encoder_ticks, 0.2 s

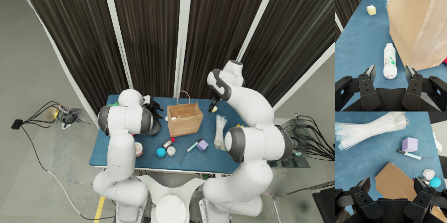R joints -15 9 15 -111 9 105 70, 527 -212 260, -25 20 -95, -84 44 31, 78. L joints -12 29 16 -118 -72 115 97, 564 116 94, 3 -79 -62, -100 -4 0, 53. Camera -133 36 1229, 53 3 -85, 7 -100 1
1875,2150,2223,789,2154,3239,2841,78,1907,2381,2232,707,1227,3355,3153,53

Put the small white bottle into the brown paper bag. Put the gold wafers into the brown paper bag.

1846,2194,2213,844,2163,3182,2678,78,1907,2381,2232,707,1227,3355,3153,53
